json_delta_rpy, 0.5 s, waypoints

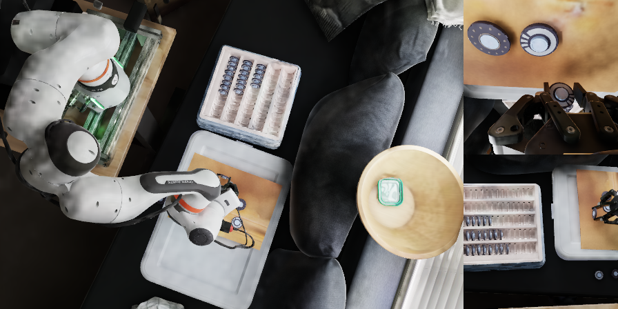R 452 -133 -148, -6 62 -78, -100 -7 3, 42. Camera 553 -318 1200, -7 20 -98, 94 34 0

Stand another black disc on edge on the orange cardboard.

{"arm": {"position": {"x": -9.9, "y": 16.2, "z": 2.1}, "rotation": {"roll": 1.2, "pitch": 1.1, "yaw": 3.2}, "grip": 0.02}}
